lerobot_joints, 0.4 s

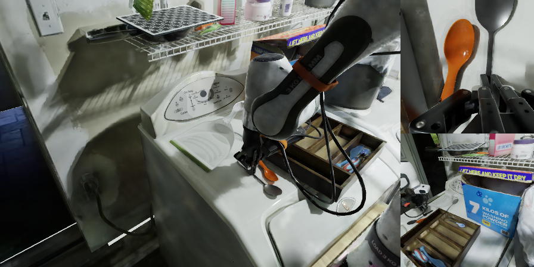R joints 3 -8 8 -161 0 153 12, 370 67 13, 0 0 -100, 2 100 0, 9. Camera -12 519 557, 67 -47 -58, -58 -82 0
{"j1.pos": 2.7, "j2.pos": -7.6, "j3.pos": 7.6, "j4.pos": -160.6, "j5.pos": 0.1, "j6.pos": 153.3, "j7.pos": 12.1, "grip.pos": 10}

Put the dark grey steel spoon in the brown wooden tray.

{"j1.pos": 1.6, "j2.pos": -23.9, "j3.pos": 2.7, "j4.pos": -163.6, "j5.pos": 0.1, "j6.pos": 139.9, "j7.pos": 3.9, "grip.pos": 0}
